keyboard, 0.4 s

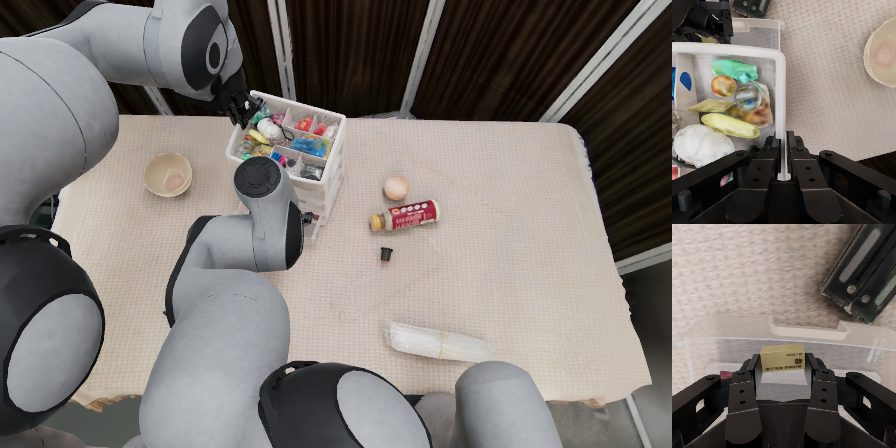R -113 791 322, 0 98 19, -98 -4 20, 38. L -197 619 473, 1 100 -1, -95 1 31, 5. Camera 842, 0 93 37, 100 -1 0

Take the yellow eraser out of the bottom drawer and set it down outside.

R> a2 r22 s3 x38 L> x5
